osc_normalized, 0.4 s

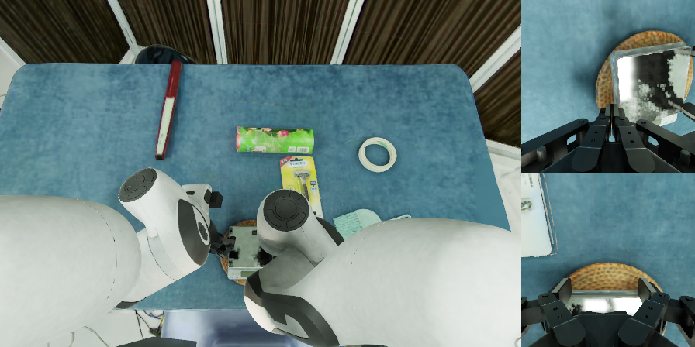R 323 -28 27, 0 0 -100, -99 -11 0, 76. L 298 98 40, -14 -34 -93, 1 -94 34, 1. Camera 183 3 829, 38 3 -92, 10 -99 1

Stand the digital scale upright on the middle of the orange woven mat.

[0.004, -0.005, 0.001, 0.000, 0.000, 0.000, -0.79, 0.000, 0.002, 0.001, 0.000, 0.000, 0.000, 0.99]
